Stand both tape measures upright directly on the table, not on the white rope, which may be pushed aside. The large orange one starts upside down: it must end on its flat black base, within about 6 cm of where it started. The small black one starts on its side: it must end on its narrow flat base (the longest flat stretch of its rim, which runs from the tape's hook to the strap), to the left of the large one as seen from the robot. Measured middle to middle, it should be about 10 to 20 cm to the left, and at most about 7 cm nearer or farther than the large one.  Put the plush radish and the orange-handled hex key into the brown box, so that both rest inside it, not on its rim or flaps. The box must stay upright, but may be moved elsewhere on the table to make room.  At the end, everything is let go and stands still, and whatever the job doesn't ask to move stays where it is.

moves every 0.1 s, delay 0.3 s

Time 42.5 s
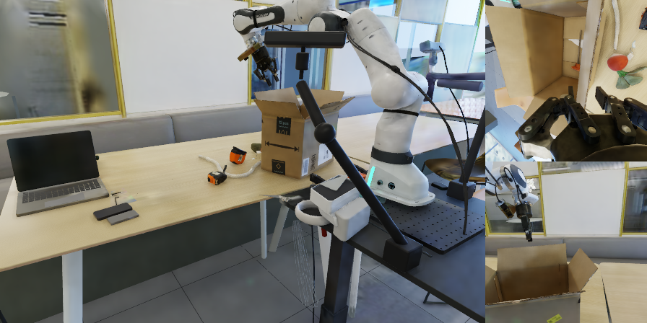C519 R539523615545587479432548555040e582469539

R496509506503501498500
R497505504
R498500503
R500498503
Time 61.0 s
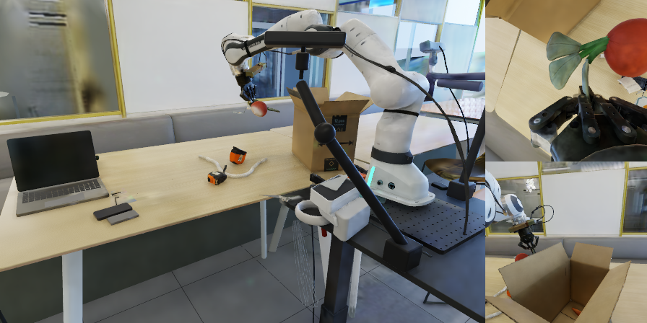C519 R516547632536593509444530423004e577479543

R498506500500503499497
R498505500
R497504501
R496502502
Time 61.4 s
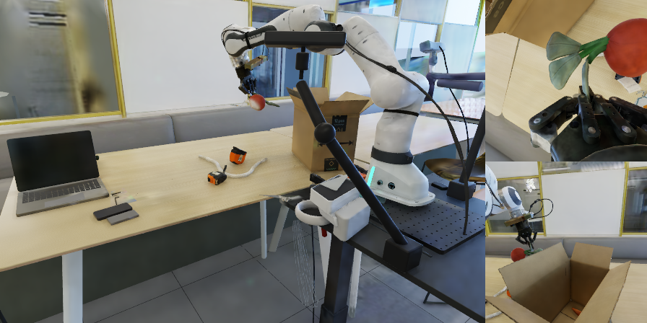C519 R516544631536593508440530425004e578477542

R497500502
R498499502
R499498502
R500498502
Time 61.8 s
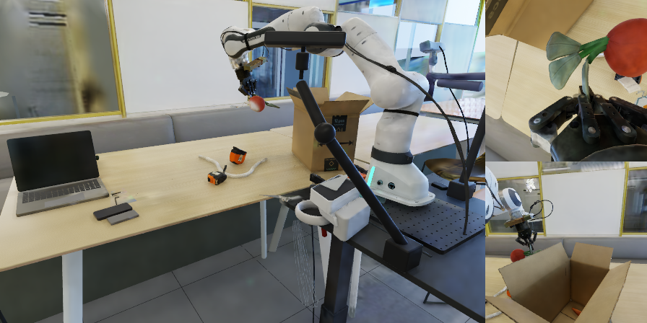C519 R516546630536593507439529426004e577479542

hold
hold
hold
hold
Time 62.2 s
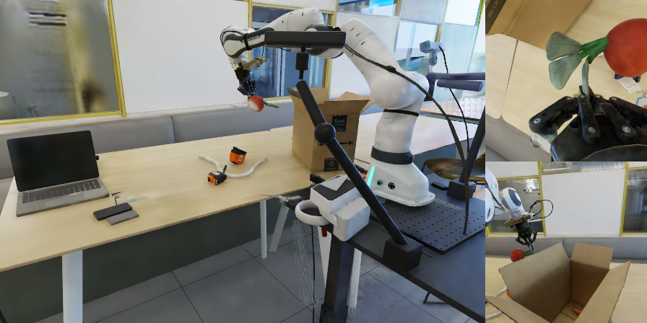C519 R515545631536593507439529426004e577480542

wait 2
R506479496500507503497
R510459491499514506497
R514440486498521510497
R515429482497524513497
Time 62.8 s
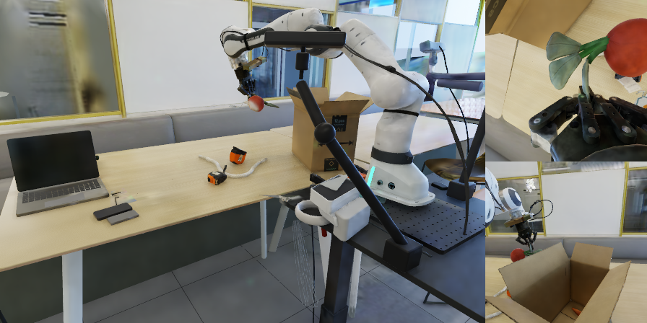C519 R515545631536593508439530427004e577479542

R518427480497526513497
R520432479497526513497
R525443480498527511497
R529452480498527510497
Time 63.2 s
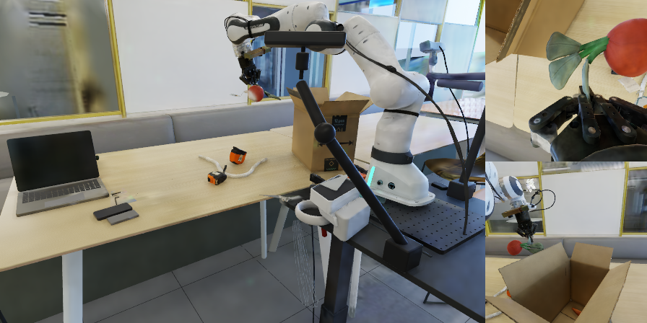C519 R519527629529596501423524442004e581474542

R536465480498527508497
R542473479498527506497
R535484481498520504497
R539491482500520504497
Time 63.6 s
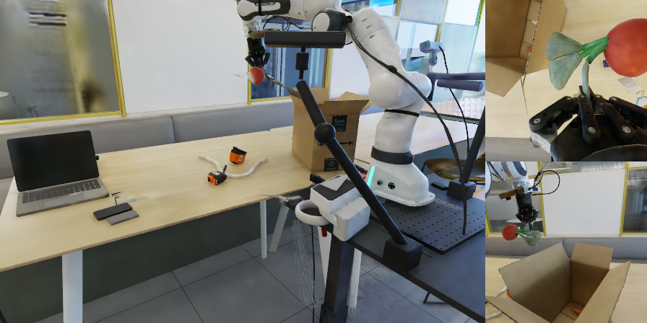C519 R526510626519598495408516464004e588466539

R542497484501521503497
R539500486502519503497
R544501485502520503497
R546502485502521504497
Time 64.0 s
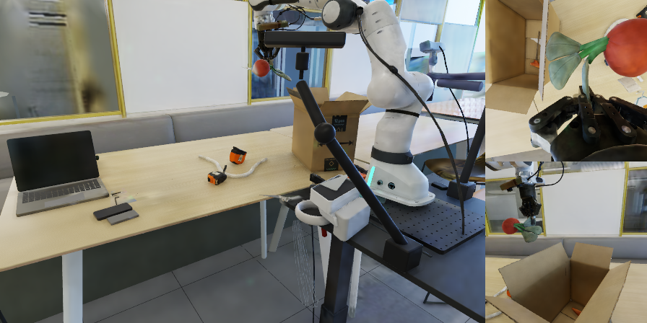C519 R537505624517598492403515483004e596457535

R543503485502519504497
R545503485503520504497
R547503484503522504497
R542503484503520504497
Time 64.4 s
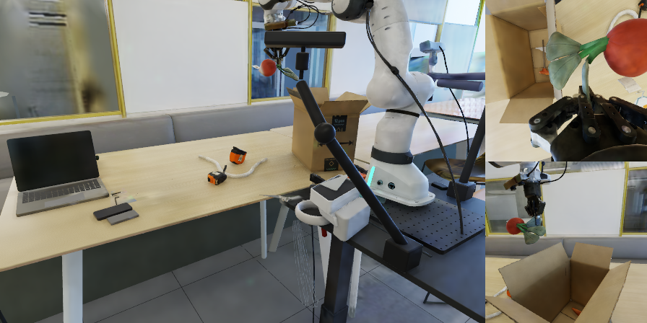C519 R549504622516598491401516501004e602450529

R544503484503521504497
R545503484504522505497
R541503485503520505497
R543504485503521505497
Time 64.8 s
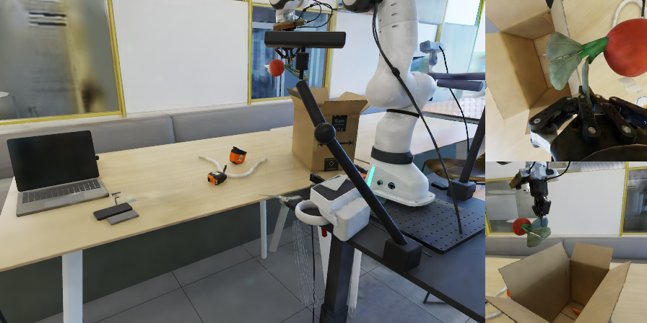C519 R562503621515598491403517519004e609445522

R544505485504522504497
R538506487504519504497
R539509486504521504497
R541511486504523503497
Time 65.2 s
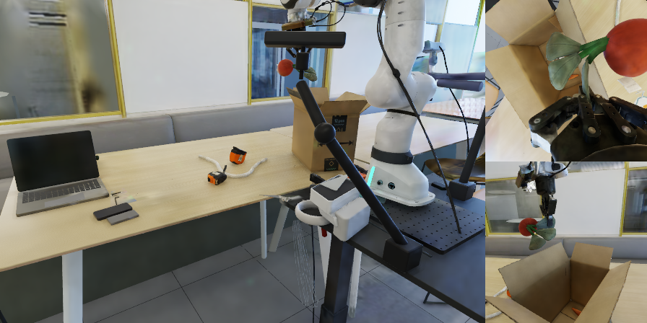C519 R575503619514599490409517538004e614441516

R533511487504519503497
R535516487504520502497
R537520487504523500497
R539527486503526498497
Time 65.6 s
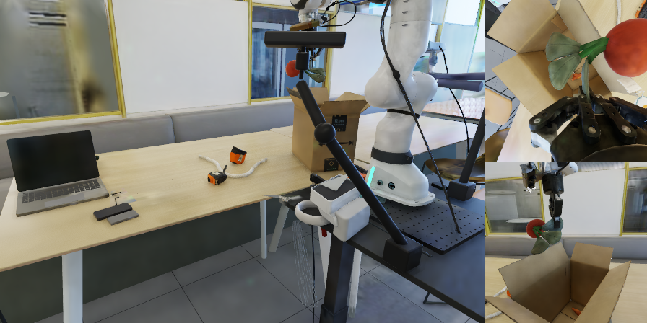C519 R586504617513599490418516555004e618439511

R541532486503527497497
R538538486503527496497
R534542486502527495497
R524532488502520496497
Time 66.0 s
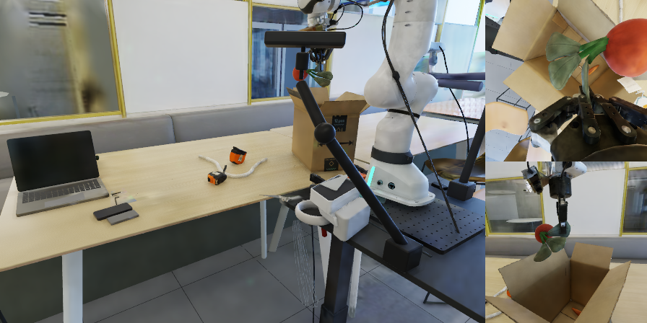C519 R597509615514598488433518572004e621438508

R520534488502519496497
R519537489502520495497
R516533491502517496497
R517539492501518496497
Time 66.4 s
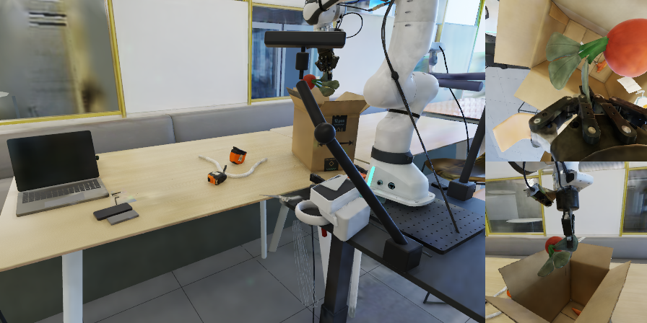C519 R604519612518597484451523584004e622438508

R518543493501519495497
R516538495501516496497
R515543495501514497497
R514546495501513497497
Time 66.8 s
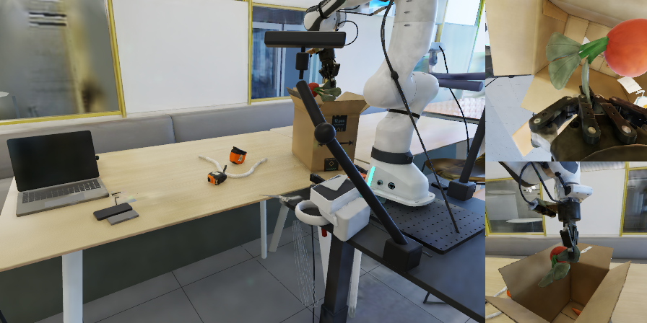C519 R608528610521596480468526591004e622438509

R513543495501512497497
R511546495500510498497
R510549496500509498497
R509548497501508499497
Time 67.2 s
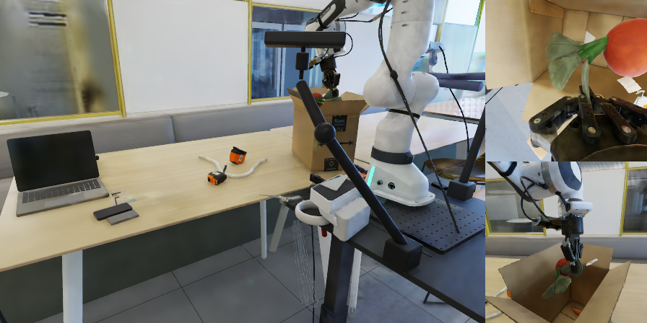C519 R612539609523594476481529594004e621439513

R508550497501506499497
R507552497500505500497
R507552497500504500497
R506553497500503500497
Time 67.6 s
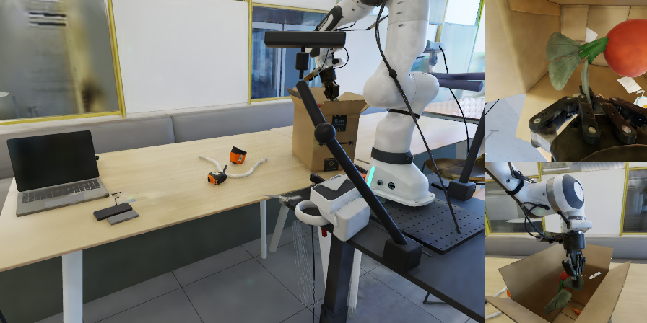C519 R613552608524593473487531594004e619441518

R506554497
R505553497501503500497
R506553496
R506553497
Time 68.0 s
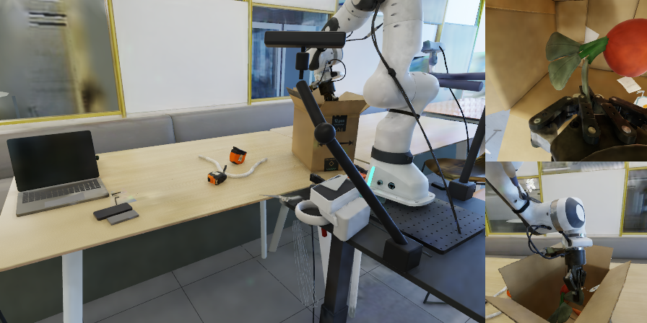C519 R614567608525592471488533594004e617444525

R506541497
R506537497501503501497
R506533497501503501497
R505531497502503501497
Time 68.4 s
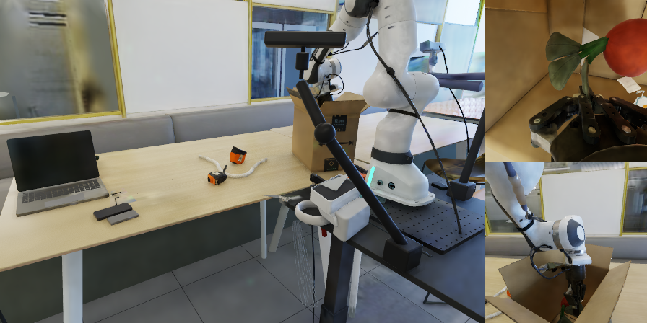C519 R614581608526592470489534593004e614448532

R505523498502503502497
R505520498502503502497
R505517498502503502497
R504516498503503502497
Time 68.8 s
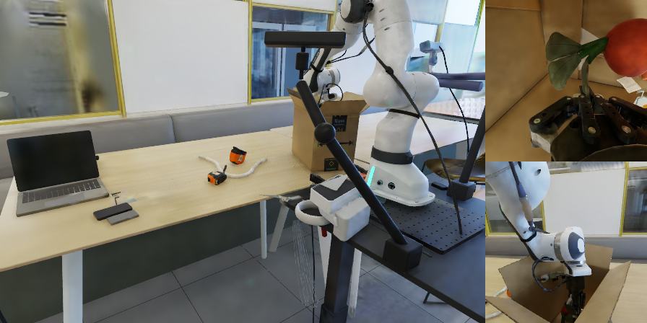C519 R614590608527591469489535593004e613452536

R504515498503503502497
R504515497502503502497
R505514496502503502497
R505514496502503502497
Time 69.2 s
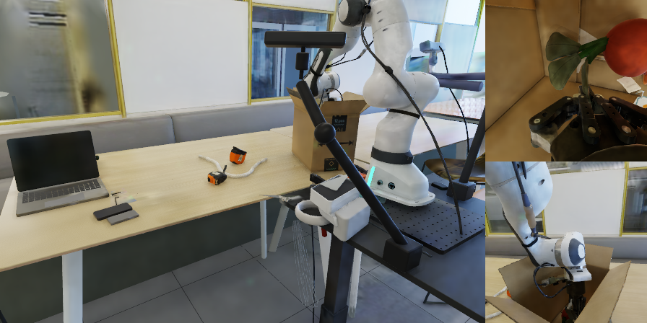C519 R614594608527591470488534593004e612454539

R504513497502503502497
R504510497502504502497
R504507497502504502497
R504505497502504502497
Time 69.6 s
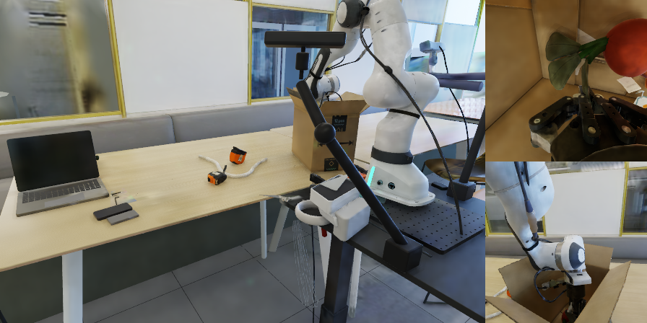C519 R614597608527591469488535593004e612455540

R504505497502504502497
R504505497502504502497
R503505496502503501497
R502504496501503501497
R501503496
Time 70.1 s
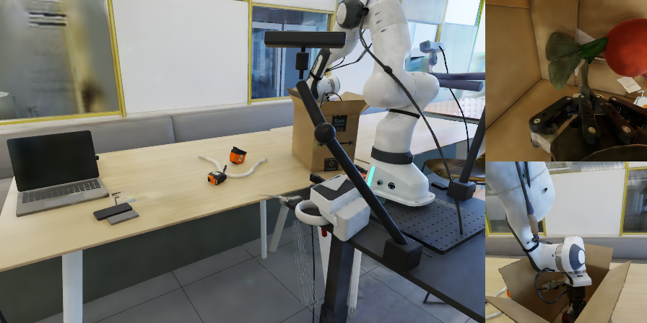C519 R615598608526592470489534593004e612455541

R500501496
R500501496
R500501497
R499501497
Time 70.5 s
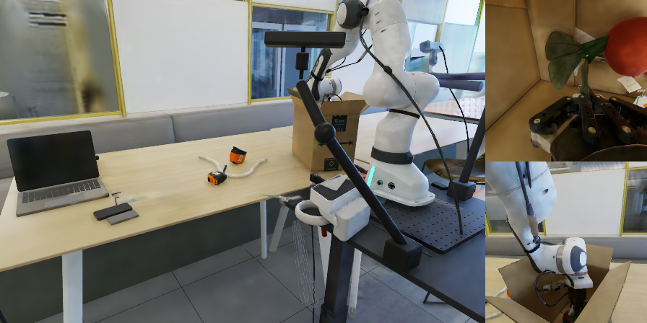C519 R616599608525592470491533594004e612455541

R499501497500500500531
R499501497500500500530
R499501497500500500529
R499499498500500500520
R499497500500499500512
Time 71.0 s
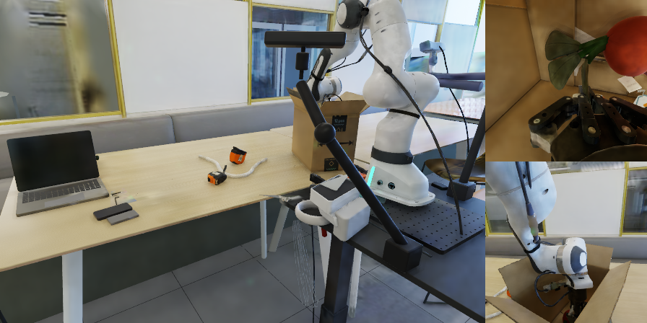C519 R616599607525592470491533594014e612455541

R499497501
R499497501
R499497501
R499497501
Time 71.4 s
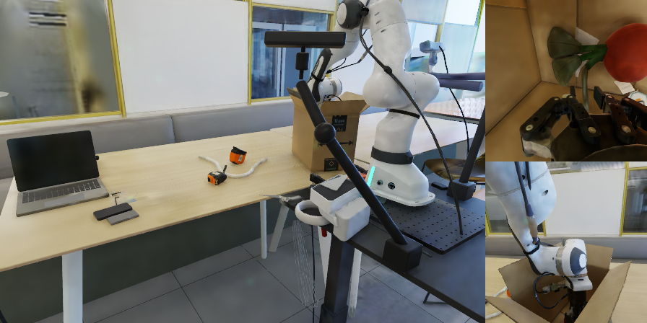C519 R616600607525592470491533594034e612455541

R499497501
R499497501
R499497501
R500497501
R500483501
R501470500
R501457499
R501448497
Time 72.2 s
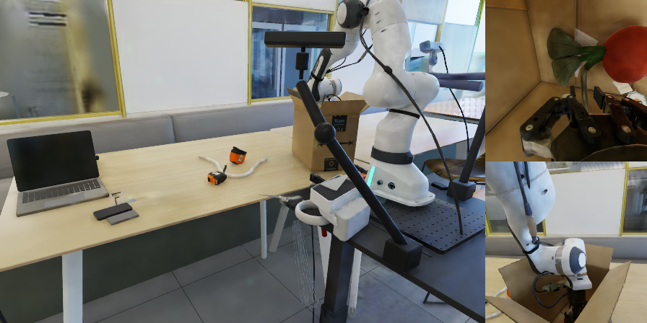C519 R615599607525592471491532594034e612454539

R502443496
R502442496
R503435495499500500500
R503428496500500500500
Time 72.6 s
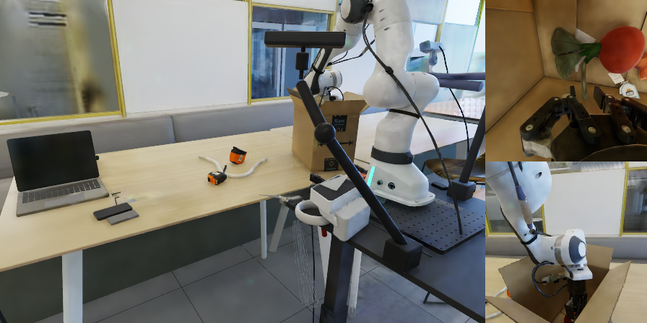C519 R614586608524593472490531595034e614450534

R503422496
R502419495501500500500
R502418495501500500500
R502419496501499500500
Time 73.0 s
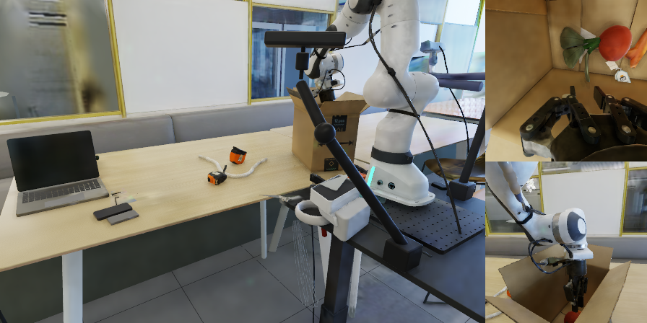C519 R614567609523593473490530595034e617444524

R496425495501498500500
R490432495502498499500
R478449494503496497500
R469464493504495496500
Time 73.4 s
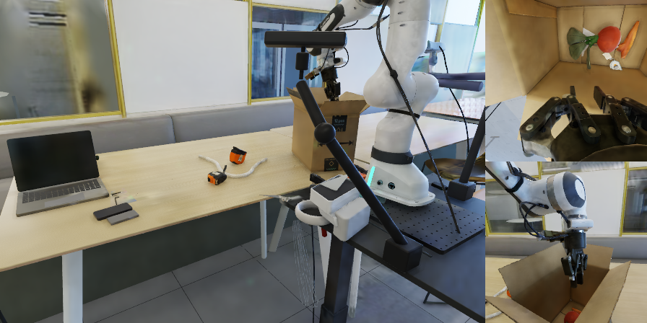C519 R613542608521595476489527596034e621439513

R463475492504495495500
R461481492504496494500
R460483492504496493500
R461484493505496493500
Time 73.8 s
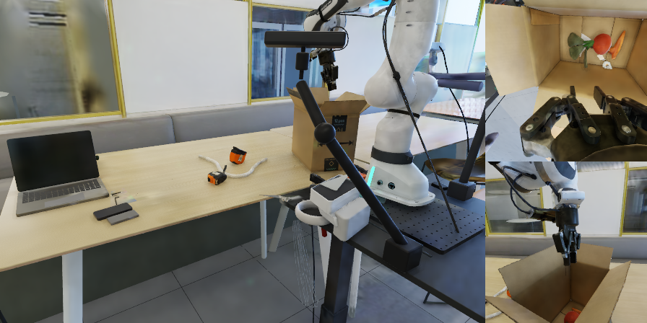C519 R604528607522596482484522596034e622438506

R472487495504497494500
R472487495504498494500
R470486495505498494500
R465484494505497494500
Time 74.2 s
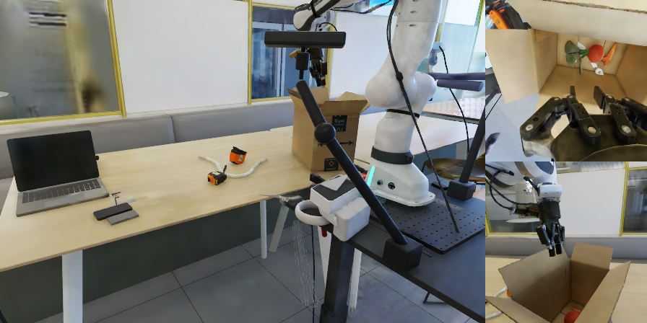C519 R590524605526596489478517596034e621437504

R472487495504498494500
R469489494505497494500
R467492496505496493500
R463493496506495492500
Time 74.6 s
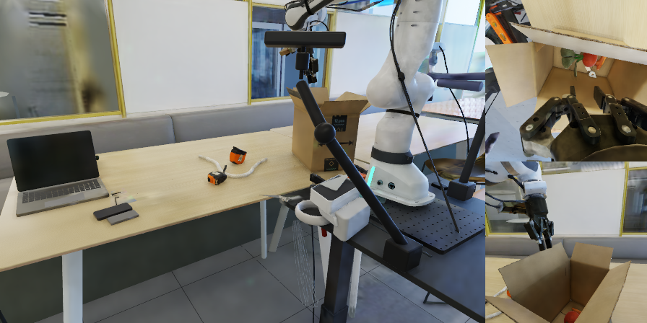C519 R580520603529595495473513596034e619437503

R459499496506494491512
R456506497507494490512
R459511499506494489510
R460519501506493488519
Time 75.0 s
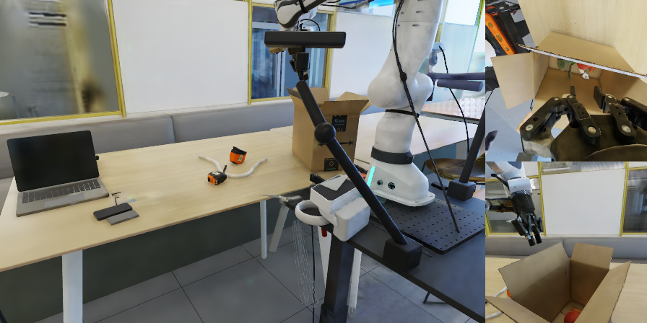C519 R569517601533594504467508594036e617437502

R460525502506493488517
R460529503506492487515
R470523505505495491506
R470525505505495491517
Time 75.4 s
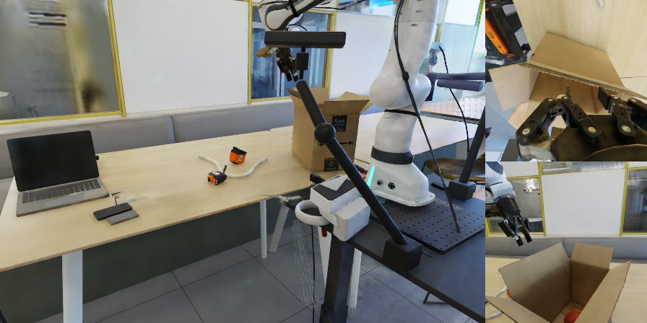C519 R557520598541590514458505591057e612438504

R469527506505495491517
R465531505506494491516
R469527505505495492507
R468530504505496493504
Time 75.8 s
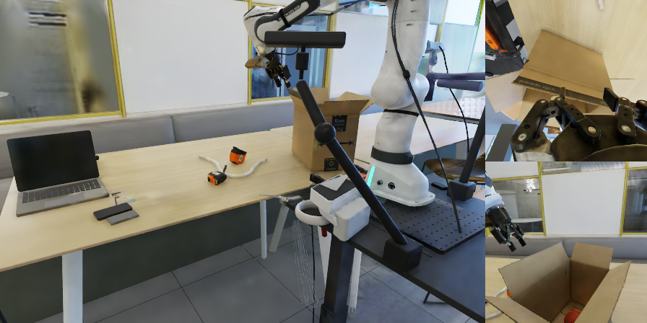C519 R548527597548585521451506587073e606441508

R467531504505496493500
R464534504506496493500
R469529504505497494500
R468532503505498495500
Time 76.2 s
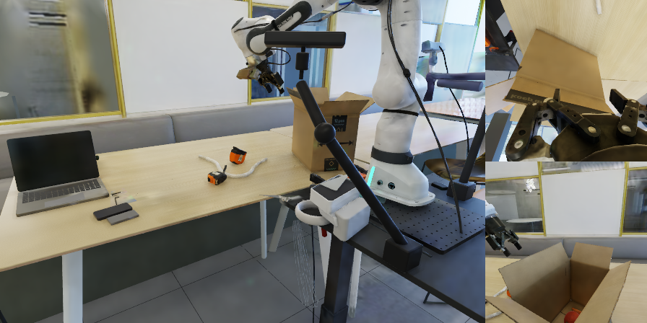C519 R540535595552580528446506584085e599444512

R467533503505498495500
R465536502505498495500
R471530503504499496500
R470533502504499496500
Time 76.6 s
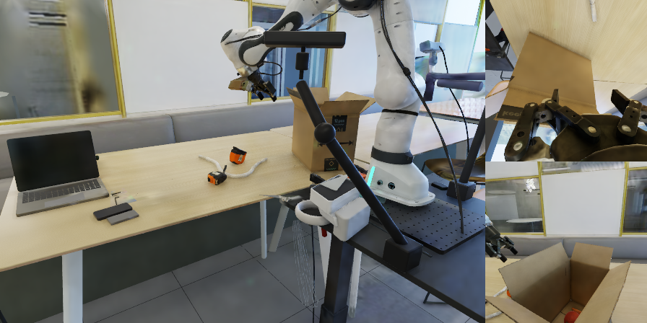C519 R531543594555576535442505581085e592448515

R469534502505499496500
R466537501505499495500
R472531501504500496500
R471533500504500495500
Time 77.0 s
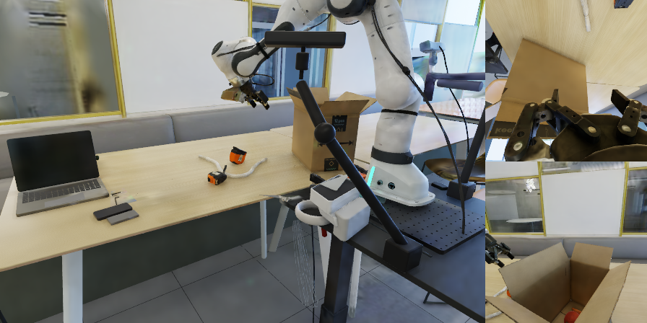C519 R523551594555574539439504579085e584454518

R470534501505500495500
R467537501506499495500
R473531501505500496500
R472533501505500495500
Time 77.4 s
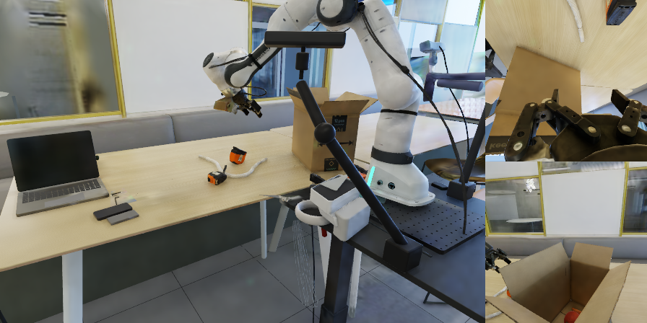C519 R515560592556571543437503578085e577460520

R471534502505500495500
R467537502506500495500
R473532502505500496500
R472535502505500495500
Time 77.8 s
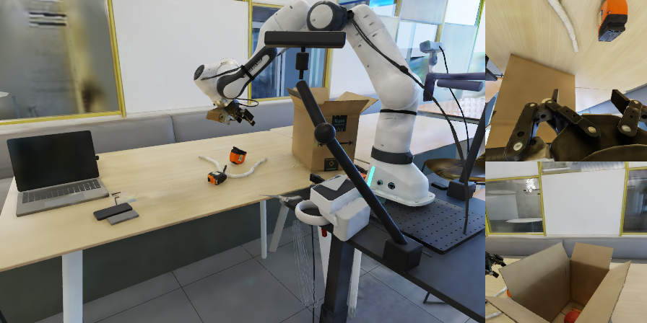C519 R507568590557568547435502576085e569469521

R471536502506500495500
R468539502506500495500
R474533502506500496500
R473536501506500496500
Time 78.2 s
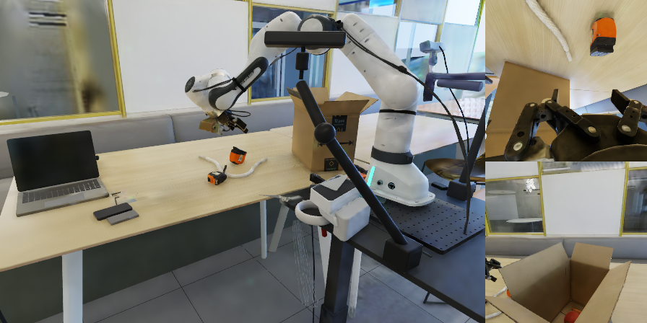C519 R499577589557564550433502574085e561479521

R473536502506500495500
R472536503506500495500
R476533503505499495500
R487531508503500496500
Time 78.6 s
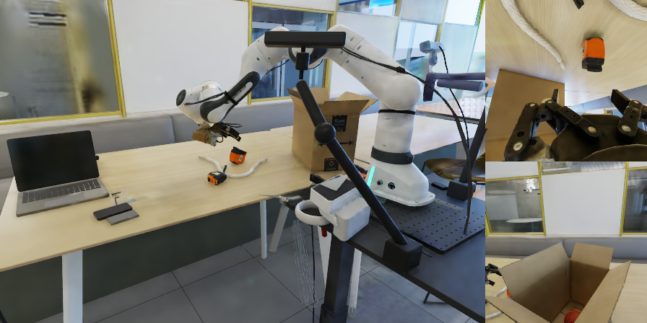C519 R491585588558561554431501573085e555492519

R498526513502500497500
R505521516502501497500
R508517517
R507516514
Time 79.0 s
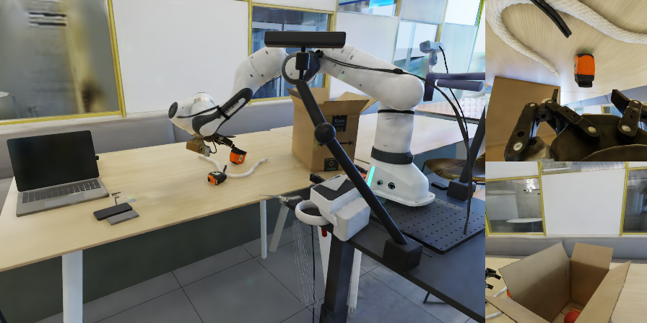C519 R485594587559558557430500572085e550504517

R506515512
R506516511
R505516511
R505517512
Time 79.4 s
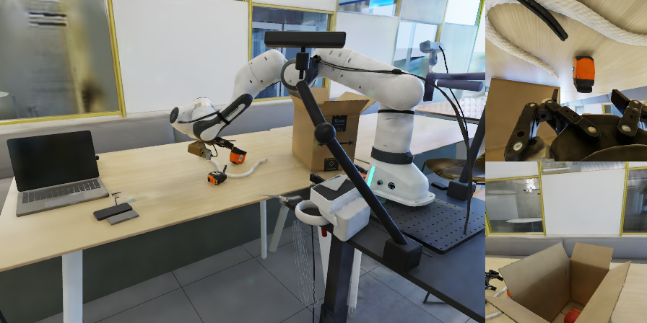C519 R487596590560556557431500572085e550508517

R504516511
R502514510
R501513508
R500512507
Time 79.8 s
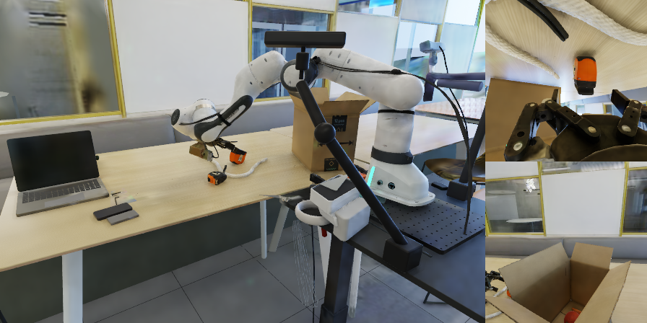C519 R489597592561555557431501573085e550509518

R500511507
R500511507
R500510506
R500508505
R499504502
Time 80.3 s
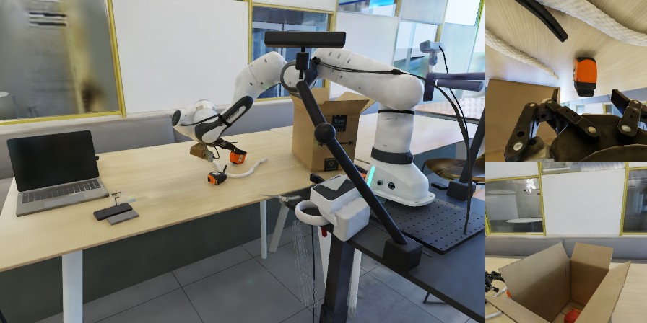C519 R489599593561555557431501572085e550510518

hold
R499499499
R499498498
R500499498
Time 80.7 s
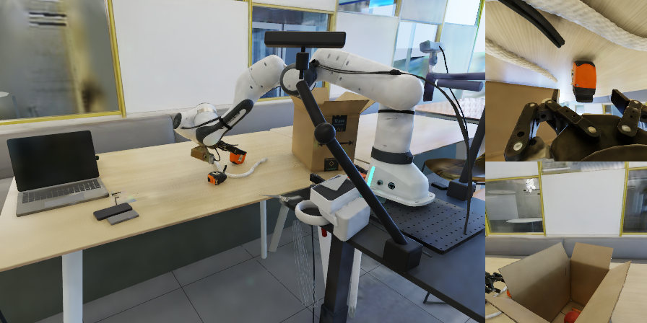C519 R489601594560555557431501572085e550512519

R501499498
R501499498
R501499498
R501499498
R501499498
R501499498
R501499499
R502499499
R502499499
R502499499
R502499499
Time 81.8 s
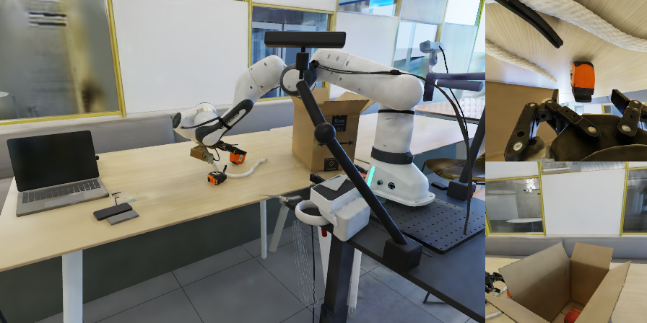C519 R489601594560556557431501572085e550512519

R502499499
R502499499
R510507509500502500500
R518515518500505500500
R521518523500506500500
R525524528501505501500
R526529528501504501500
R519527522501502502500
R513521516
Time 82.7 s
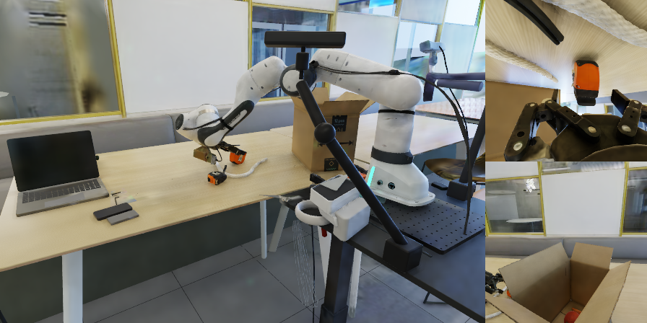C519 R494604598563554555433502574085e551513522

R505514509
R499508505501500503500
R497505503501500503460
R497504503501500503460
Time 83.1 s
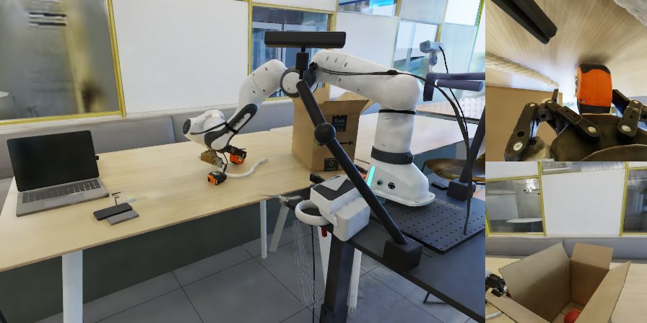C519 R501609603565554554435503576085e553514525

R497504503501500503460
R497504503501500503460
R498503503501500502460
R500502503501500501460
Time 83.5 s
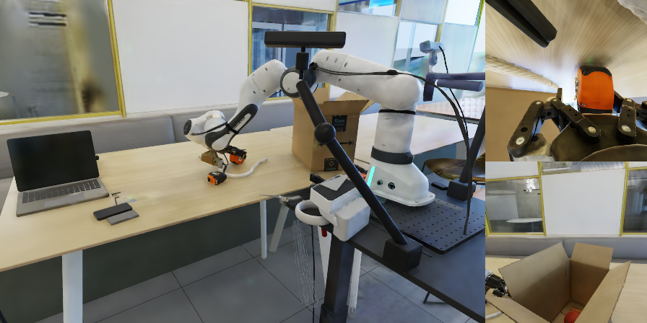C519 R500610603564555554435502576065e553514525

R501502502500500500460
R501502501500500500460
R501502501500500500460
R501502501
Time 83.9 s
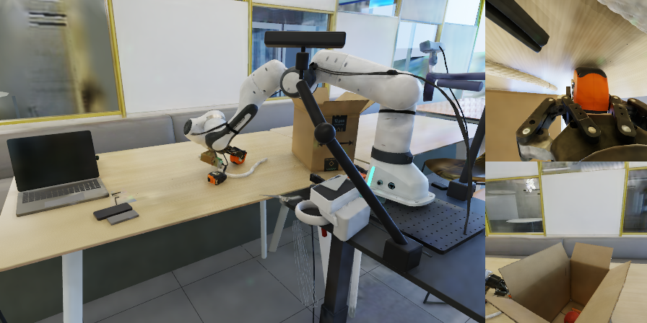C519 R500610604563555554434501575047e553514525

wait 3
R502490502
R503479504501499499490
R505473510503493497490
R505467516506488494490
R506462520508482492490
R507461522510480490490
